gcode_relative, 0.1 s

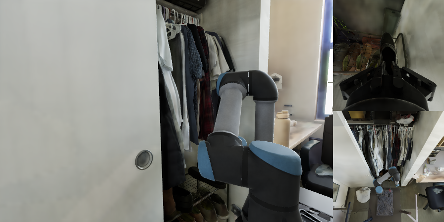R 463 -398 -102, 61 -17 -77, 3 -97 23, 22. Camera -166 480 403, 80 -59 -11, -60 -80 -3

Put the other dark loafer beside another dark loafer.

G91 G1 X3.6 Y26.4 Z0.6 A1.2 B0.7 C0.7 S29.7
